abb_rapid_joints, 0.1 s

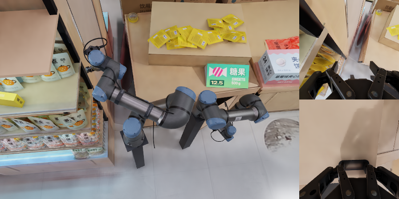R joints -188 -200 -84 -77 162 -1, 87 -512 469, 98 19 0, -19 98 0, 49. L joints -44 -53 -111 -85 71 40, 366 341 1340, 47 1 -88, 4 -100 0, 87. Camera -491 361 2463, 42 -18 -89, -39 -92 0
T_ROB_R: MoveAbsJ [-187.8,-200.0,-83.6,-77.0,161.6,-1.3], vmax, fine, tool0;
T_ROB_R: g_MoveTo 49.4;
T_ROB_L: MoveAbsJ [-44.1,-52.9,-111.0,-85.3,71.2,39.6], vmax, fine, tool0;
T_ROB_L: g_MoveTo 87.5;

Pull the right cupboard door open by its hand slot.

T_ROB_R: MoveAbsJ [-188.2,-199.9,-83.2,-77.4,160.6,-1.2], vmax, fine, tool0;
T_ROB_R: g_MoveTo 56.3;
